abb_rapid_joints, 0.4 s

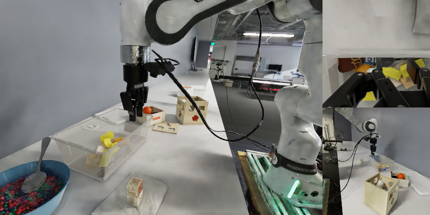R joints 19 8 -3 -110 -1 116 22, 560 160 166, -3 -2 -100, 9 100 -2, 42. Camera 365 617 354, 23 -93 -30, -96 -26 8
MoveAbsJ [19.3,7.5,-3.2,-109.6,-0.7,115.7,22.5], vmax, fine, tool0;
g_MoveTo 42.3;

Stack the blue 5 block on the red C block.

MoveAbsJ [14.4,18.4,-4.8,-102.0,3.3,113.4,15.0], vmax, fine, tool0;
g_MoveTo 41.7;
